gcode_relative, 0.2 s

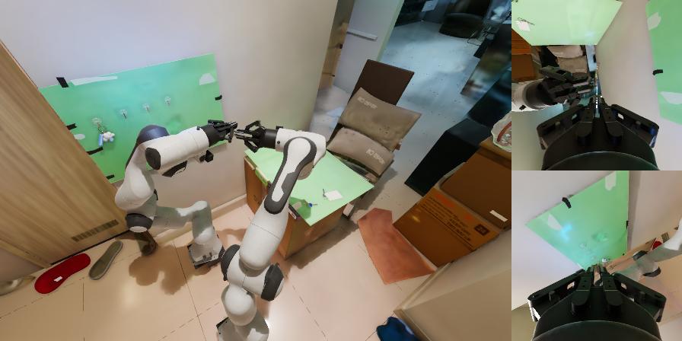R 248 199 1008, -66 75 -6, -31 -34 -89, 11. L 226 214 1048, 93 34 -17, -31 94 16, 3. Camera -40 -421 1512, 35 60 -72, 86 -50 0

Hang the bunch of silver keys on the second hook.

T1 G91 G1 X14.1 Y-16.3 Z1.2 A0.0 B0.0 C0.0 S10.6
T2 G91 G1 X-0.5 Y0.3 Z-0.2 A0.1 B0.1 C0.2 S0.1
